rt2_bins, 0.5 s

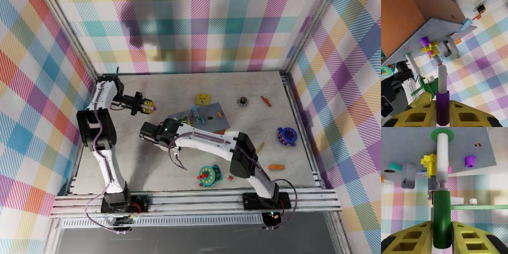R 291 58 199, 78 -23 -58, 26 96 -2, 16. L 373 180 192, -7 -92 -38, 84 -26 47, 10. Camera -162 21 959, 49 -1 -87, -2 -100 -1

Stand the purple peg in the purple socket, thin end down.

0 130 126 119 128 126 127 255 128 128 128 128 128 128 255
